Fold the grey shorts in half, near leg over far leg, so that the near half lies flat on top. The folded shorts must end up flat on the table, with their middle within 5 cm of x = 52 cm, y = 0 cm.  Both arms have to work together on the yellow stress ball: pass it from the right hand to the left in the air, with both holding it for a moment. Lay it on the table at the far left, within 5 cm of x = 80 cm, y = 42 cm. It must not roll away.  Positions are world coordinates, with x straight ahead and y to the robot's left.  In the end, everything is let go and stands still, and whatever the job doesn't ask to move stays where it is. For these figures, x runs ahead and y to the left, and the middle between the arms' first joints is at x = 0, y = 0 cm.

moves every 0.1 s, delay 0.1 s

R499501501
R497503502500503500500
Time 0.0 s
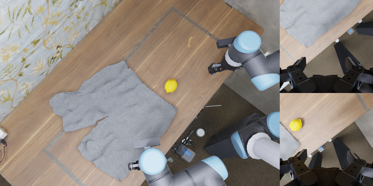C573 R585778356501600503598499519085 L505779261498600499599502516085

R493506505500506500500
R488510507500510500500
R484514509499512500500
R481517510499515500500
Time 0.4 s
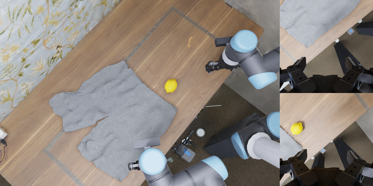C573 R582780358500600503599499511085 L505779261498600499599502516085

R478521511499518501500
R474524511500520501500
R472528510499522501500
R470531508499523500500
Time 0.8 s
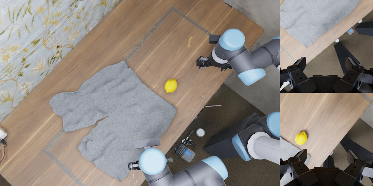C573 R573787363500600503599501488085 L505779261498600499599502516085

R469534507499524500500
R468536505499524500500
R468538504498525500500
R469539501498526500500
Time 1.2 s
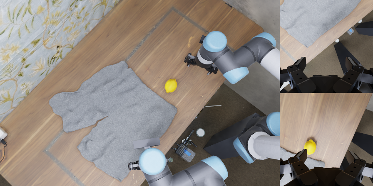C573 R562798366500600502591501459085 L505779261498600499599502516085

R469540499499525500500
R470540496499525500500
R471540495499524500500
R474539493499523500500
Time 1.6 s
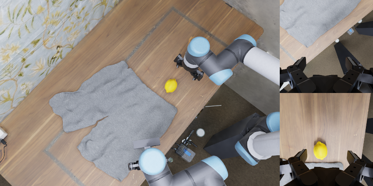C573 R550811366499600502573501432085 L505779261498600499599502516085

R477537492499521499500
R480535490499519499500
R482532490498517499500
R485527491499514500500
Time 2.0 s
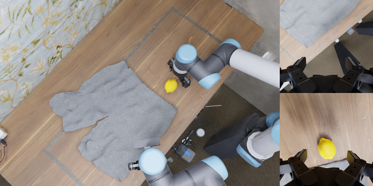C573 R542823364500600501553501415085 L505779261498600499599502516085

R489522492499512500500
R492517493500509500500
R496512495499506499500
R499507496
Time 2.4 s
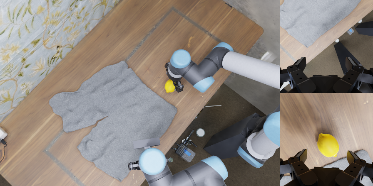C573 R537830362499600501541501409085 L505779261498600499599502516085

R501504498
R501503498
R501503498
R501502498
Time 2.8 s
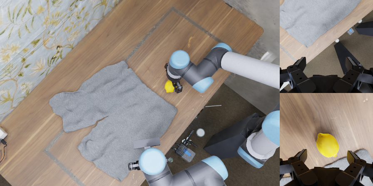C573 R537831361500600500539500408085 L505779261498600499599502516085

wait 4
R499515501
R498543501
R499555500
R500537499
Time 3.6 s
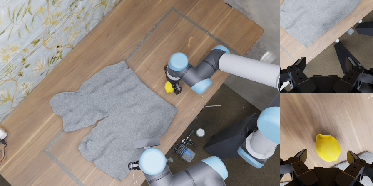C573 R537840361500600500539500408085 L505779261498600499599502516085

R500511499
hold
hold
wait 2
R500499501500500500460
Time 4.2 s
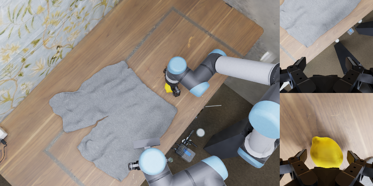C573 R537846361501600500539499408085 L505779261498600499599502516085

R500499501500500500460
R500499501500500500460
R500499501501500501460
R500499501501500501460
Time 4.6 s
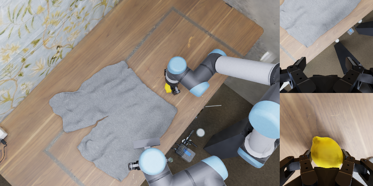C573 R537846361501600500539499408055 L505779261498600499599502516085

R500500501500500500460
R500496500500500500460
R500493500500500500460
R497472495
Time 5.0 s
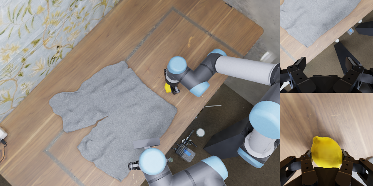C573 R537845361500600500539500408053 L505779261498600499599502516085

R493455491
R493462492
R496484497
hold
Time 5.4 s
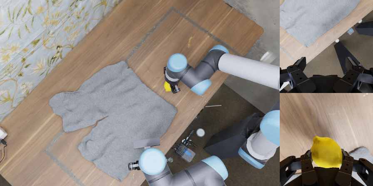C573 R535834359500600500539500408053 L505779261498600499599502516085

hold
L500500502500500498500
L500499507500501494500
L499499515501502488500
L496498523503502482500
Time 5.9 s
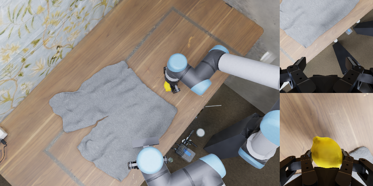C573 R535833359500600500539500408053 L505779262503600500599497516085

L490497532506502476500
L482496539510501473500
L470496544514500471500
L456496545519497471500
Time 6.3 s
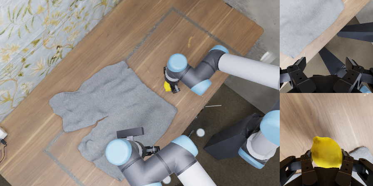C573 R535834359500600500539500408053 L501778274532594508594467512085

L441497544523495473500
L428499539526492476500
L419503531528490480500
L413505521528488483500
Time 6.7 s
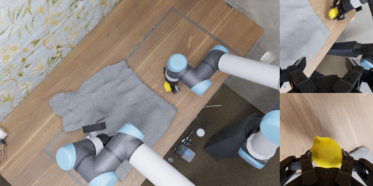C573 R535834359500600500539500408053 L479777289558573536577436503085

L414507511526487488500
L422508503522487492500
L439509498517489495500
L461506497510493497500
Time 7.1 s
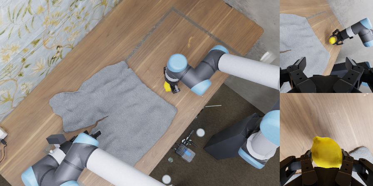C573 R535834359500600500539500408053 L450780293559548565567426493085

L482503498504497498500
L495501500
hold
hold
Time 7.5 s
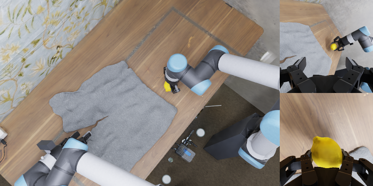C573 R535834359500600500539500408053 L443781292557542570566425491085

hold
R495499498499499501490
R480497494497494505490
R458493487495488511490
R436488480493481517490
R419481472492475522490
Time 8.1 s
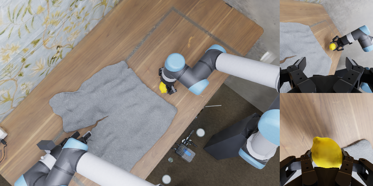C573 R526832356492600495548500412053 L443781292557542570566425491085

R407473464491469527490
R401465455491466531490
R400458448492464535490
R405451442493463537490
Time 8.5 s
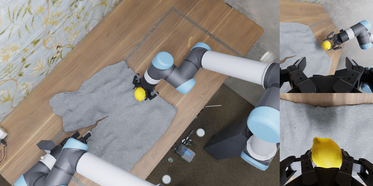C573 R493823342465590476575512435053 L443781293557542570566425491085

R414446438495463538490
R426444437496465537490
R439446439496469535490
R453450445496473533490
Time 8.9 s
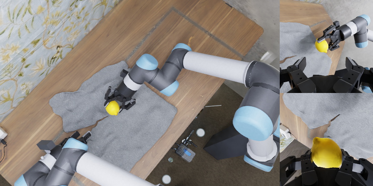C573 R463804319445566449583547471053 L443781293557542570566425491085

R466456454497478528490
R477466465499483522490
R486478478500489514490
R494490491500495507490
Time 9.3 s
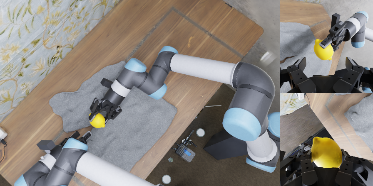C573 R451790303443545431569572489053 L443781293557542570566425491085

R498496498
R499498501
R499498501
hold
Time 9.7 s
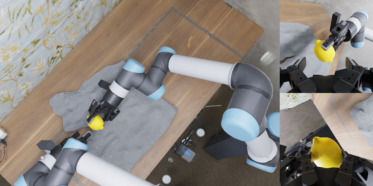C573 R451789301443542430566574491053 L443781293557542570566425491085

hold
L504505508
L515515526
L527524540
L529521537
L517510519
